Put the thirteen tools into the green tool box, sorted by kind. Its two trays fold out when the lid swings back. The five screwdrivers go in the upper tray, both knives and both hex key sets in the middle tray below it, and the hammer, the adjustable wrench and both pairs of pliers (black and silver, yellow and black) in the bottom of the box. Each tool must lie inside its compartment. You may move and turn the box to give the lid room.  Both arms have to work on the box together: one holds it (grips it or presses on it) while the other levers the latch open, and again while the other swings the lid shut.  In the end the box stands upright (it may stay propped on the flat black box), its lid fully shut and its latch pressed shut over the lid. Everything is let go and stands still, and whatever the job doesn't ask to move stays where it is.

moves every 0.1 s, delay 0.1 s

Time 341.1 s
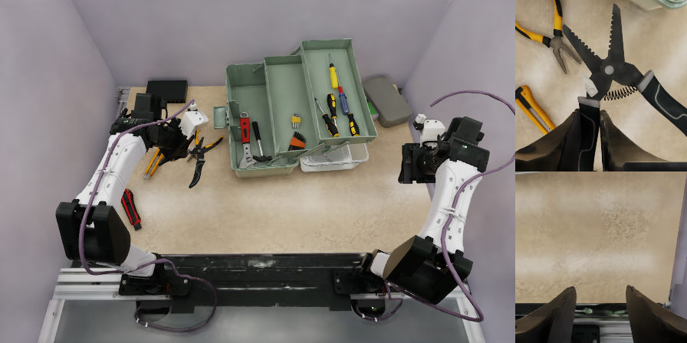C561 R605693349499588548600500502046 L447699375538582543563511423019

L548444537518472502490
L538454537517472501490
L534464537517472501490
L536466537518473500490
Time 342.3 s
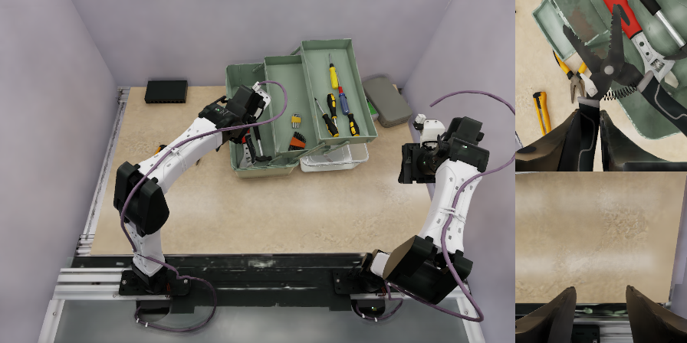C561 R605693349499588548600500502046 L480694392493573568581543461019

L524466519518488493490
L521469516516489493490
L518468515516490493490
L516468514515490493490
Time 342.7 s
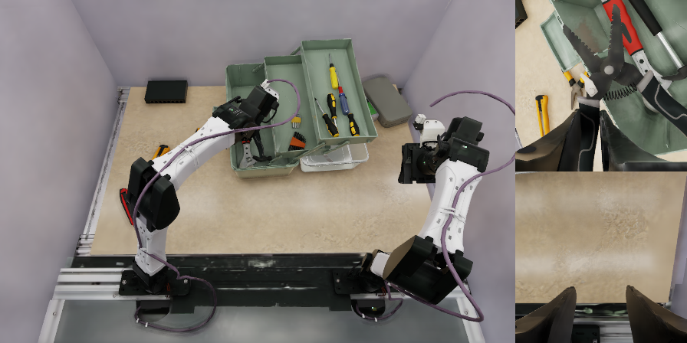C561 R605693349499588548600500502046 L485694394488569572582547468019

L515468512515491493490
L516468512514492493490
L516469511514492493490
L513469510513493492490
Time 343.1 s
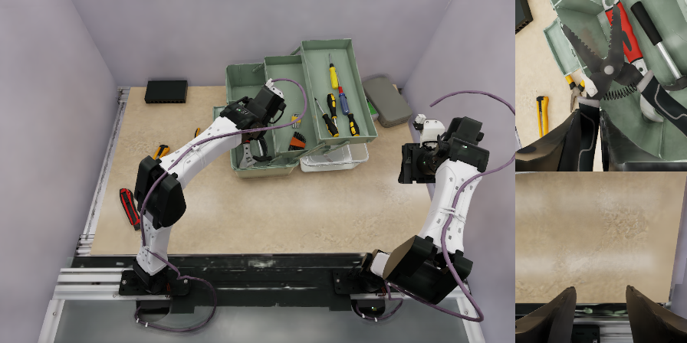C561 R605693349499588548600500502046 L488694396485566573582549473019

L511469509513494492490
L508469508512494492490
L507468508512495492490
L508469508511495492490
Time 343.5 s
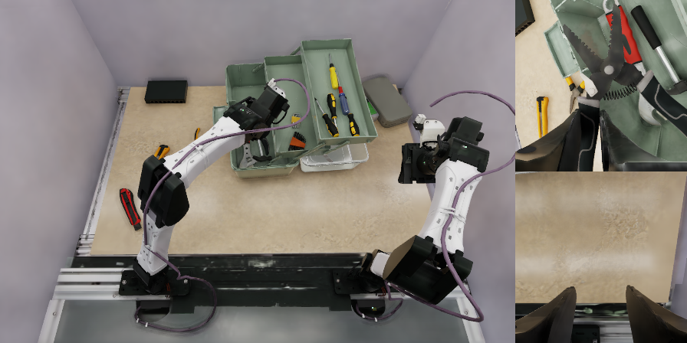C561 R605693349499588548600500502046 L488694396484565574583550474019

L508469508511495492490
L508471508510496492490
L506479505508497494490
L503490503504498497490
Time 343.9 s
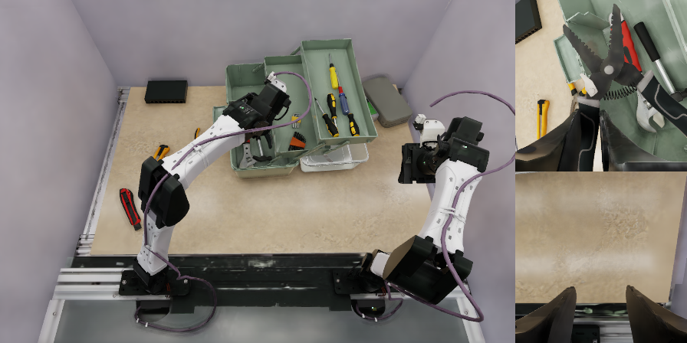C561 R605693349499588548600500502046 L490688398484560578586548481019

L501495502502499498490
L501496501
L501498501
L501498501
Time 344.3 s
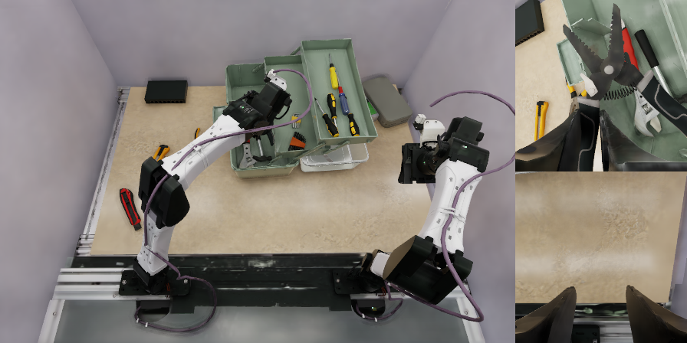C561 R605693349499588548600500502046 L490687398484559579587547483019

hold
hold
hold
hold
hold
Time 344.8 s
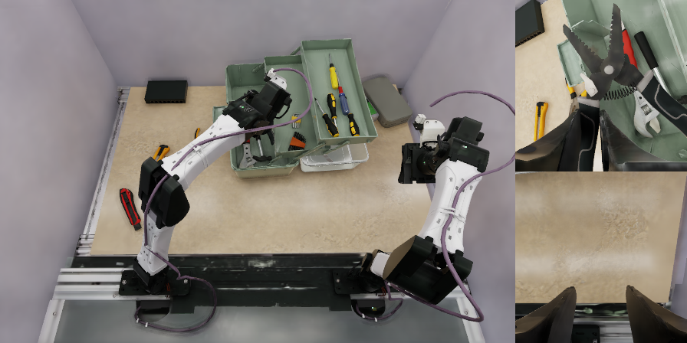C561 R605693349499588548600500502046 L490687398484559579587546483019

L496509501
L493518502500502499490
L493532504
L492543502
L496543505
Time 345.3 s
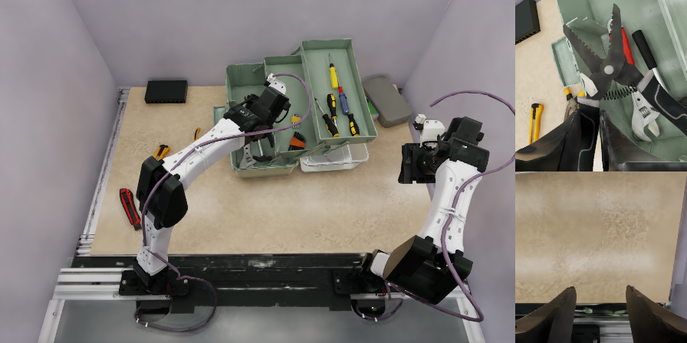C561 R605693349499588548600500502046 L490695398484559579587547483019

L498541506
L500540507
L501543507
L502544507499502496490
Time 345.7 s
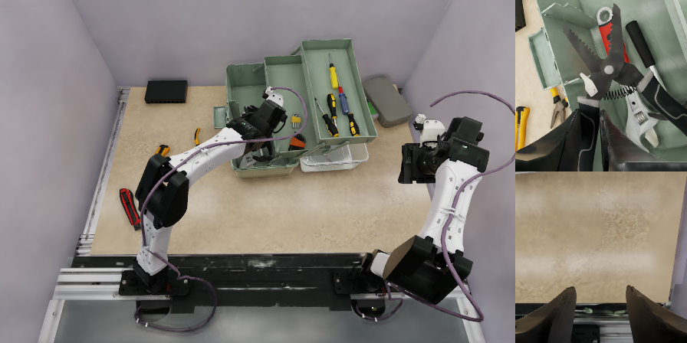C561 R605693349499588548600500502046 L490706400485558580587546483019

L504546507498502494490
L506548506495503490490
L507548504493503486490
L508546503492504482490
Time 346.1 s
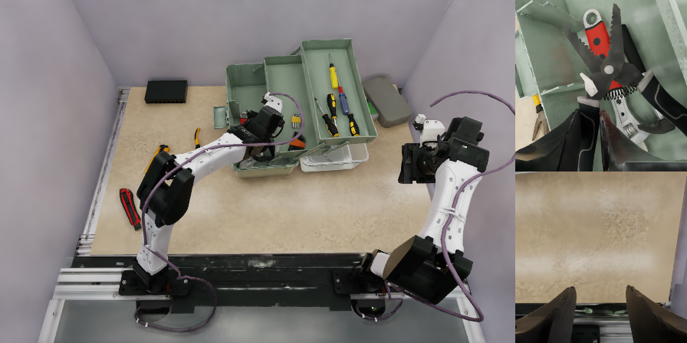C561 R605693349499588548600500502046 L492714402491559581590539482019

L510545502492504480490
L511545502491504479490
L513546501491504479490
L511538499492504484515
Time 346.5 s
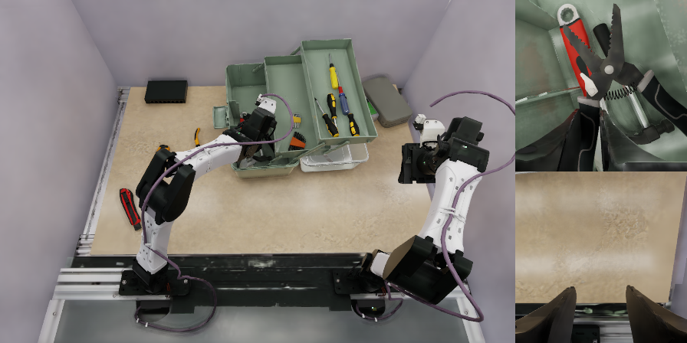C561 R605693349499588548600500502046 L494721404503562578596521480019

L507530496493503489515
L504521494495503494514
L501520492495502497500
L493512489496501507500
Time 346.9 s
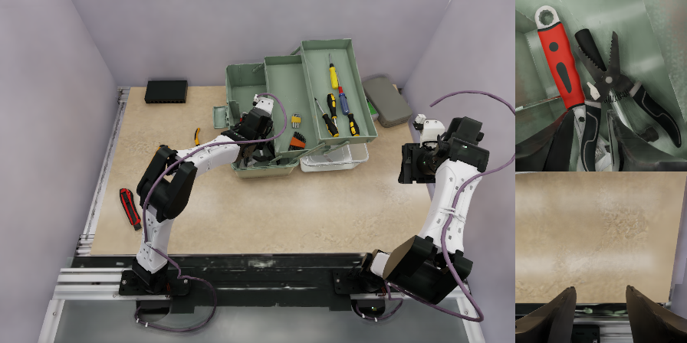C561 R605693349499588548600500502046 L497723406510561578597512479033

L487503486497500516500
L482494484498499523500
L479484483500498529500
L481471484501499528500
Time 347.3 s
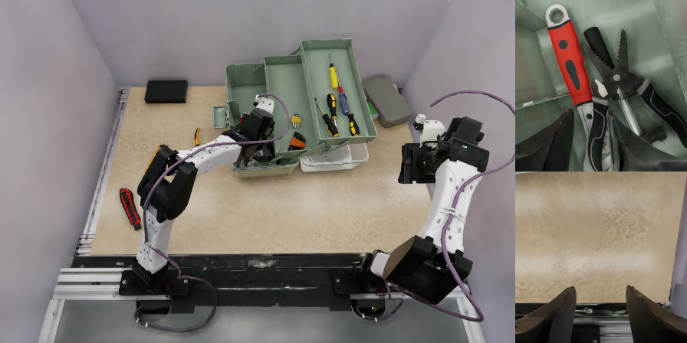C561 R605693349499588548600500502046 L494721405501561579595524481033

L479465484501498527500
L479455484499499521500
L481445484498499515500
L484438483497500511500
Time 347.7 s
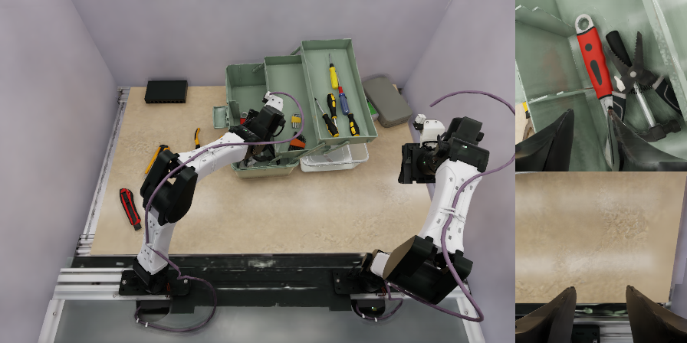C561 R605693349499588548600500502046 L493709403489557582590540484033

L486436482496500508500
L479446480493502506506
L470459480489504504506
L457488481486506502514
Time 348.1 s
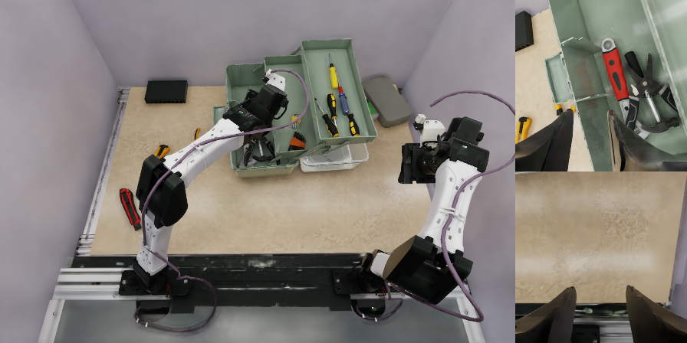C561 R605693349499588548600500502046 L492687402489554583591540486039

L451509485484507499510
L446526489484508496508
L463531489486508498500
L475538491487510497508
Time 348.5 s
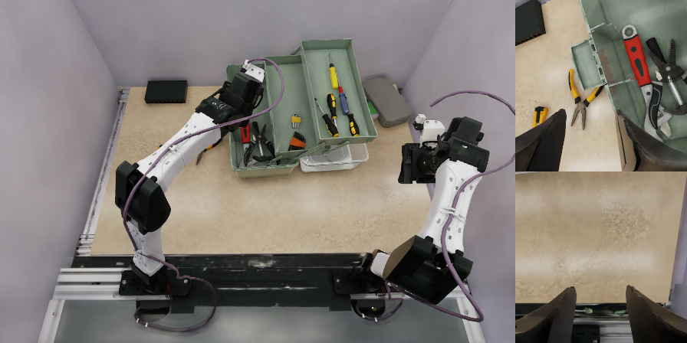C561 R605693349499588548600500502046 L475686401492562578592535482049

L480539493490510495508
L476545492489511493506
L478534493492508494500
L478530497494507493500
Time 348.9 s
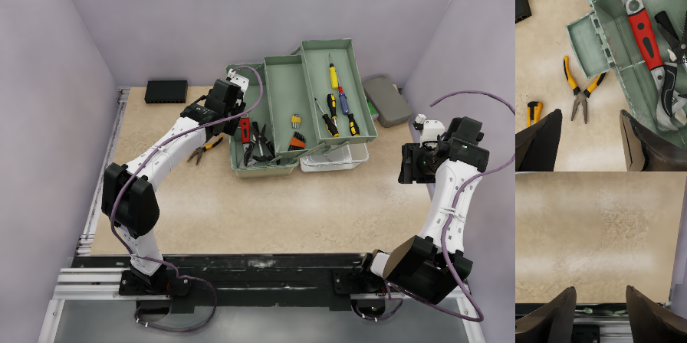C561 R605693349499588548600500502046 L467696400498568573593529476056

L482532496495509492500
L479541494493510491500
L483535493494508493500
L482535495494508492500
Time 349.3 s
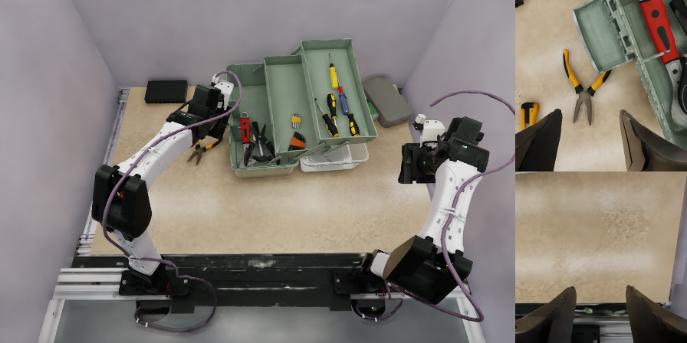C561 R605693349499588548600500502046 L459704401503570571594522474056

L486536494495509491500
L485540493495510490500
L485536492495508492500
L489532493496508492500
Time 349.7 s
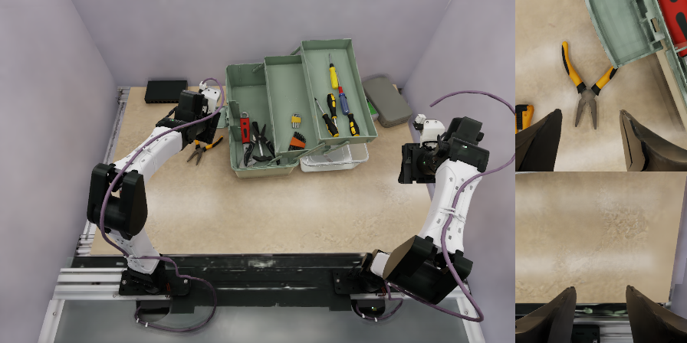C561 R605693349499588548600500502046 L452713401509572569595514472056

L495528494496509492500
L497530492496509492500
L497531491495508493500
L496533489494507494500
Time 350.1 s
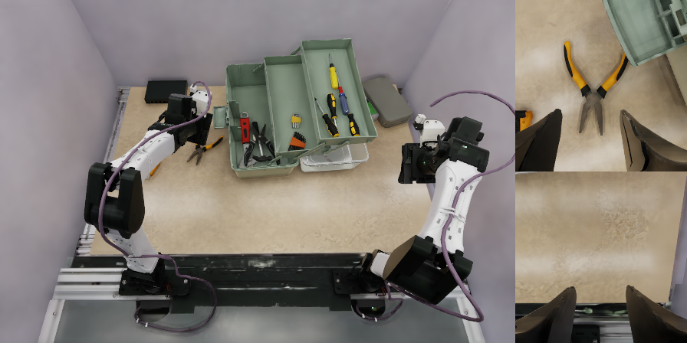C561 R605693349499588548600500502046 L449715403515570570595509470056

L499532489493507495500
L500533488493507495500
L500535487492507496500
L498536486491507496500
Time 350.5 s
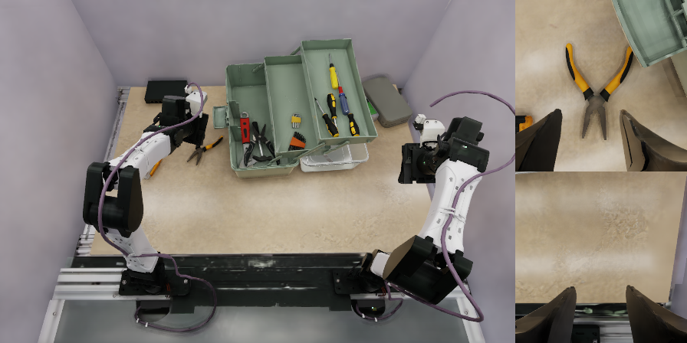C561 R605693349499588548600500502046 L448717404519568571595506469056

L498536486491507496500
L500533485492506497500
L502531485492506498500
L504529484492506498500
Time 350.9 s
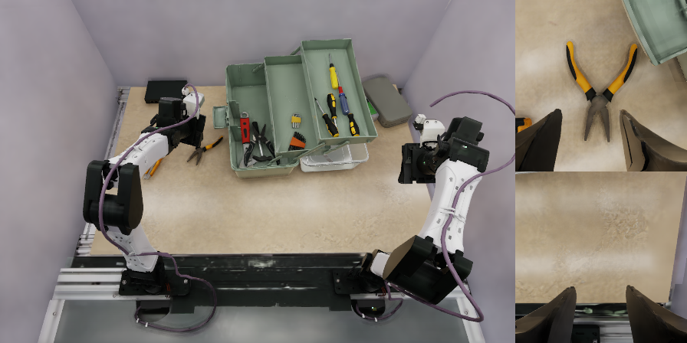C561 R605693349499588548600500502046 L446719404521568570595504468056

L504527485492506498500
L504527484492506498500
L503527484492505499500
L502525486493504499500
